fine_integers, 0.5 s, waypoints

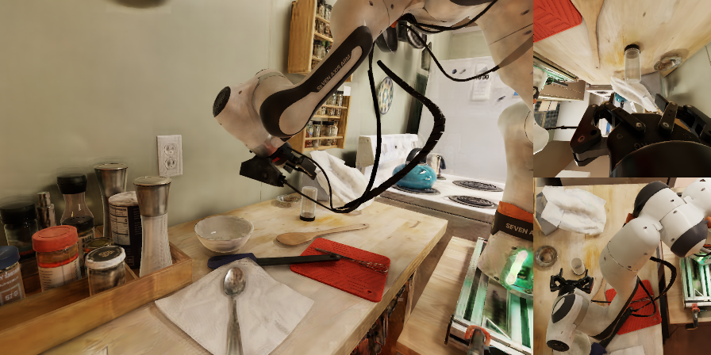R 498 122 156, -10 -82 -56, 99 -12 0, 88. Camera 64 762 323, 65 -72 -23, -73 -68 5
49796,12204,15627,17407,15456,-9279,8800

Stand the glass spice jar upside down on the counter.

50156,12545,15511,17371,15362,-9416,8786
